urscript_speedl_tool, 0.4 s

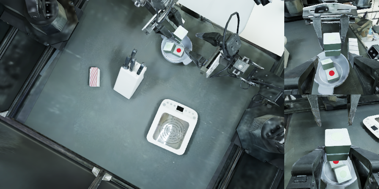R 125 658 263, 73 29 -62, -64 -1 -77, 37. L 168 633 228, -73 32 60, 63 -1 78, 51. Camera 784, 0 100 8, 100 0 0

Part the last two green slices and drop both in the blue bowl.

speedl(in_tool([0.000, 0.000, 0.017, 0.00, 0.00, 0.00]), a=5) # right
rq_move(166) # right
speedl(in_tool([0.015, 0.000, -0.017, -0.05, 0.09, 0.04]), a=5) # left
rq_move(43) # left
